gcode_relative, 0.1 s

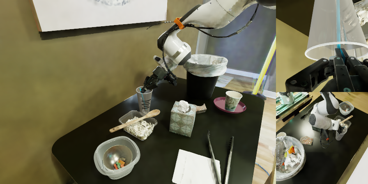R 729 62 173, 35 66 -67, -87 49 2, 6. Camera 213 624 562, 62 -63 -46, -72 -69 -3

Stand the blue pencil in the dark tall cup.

G91 G1 X0.0 Y0.0 Z0.0 A0.0 B0.0 C0.0 S2.0
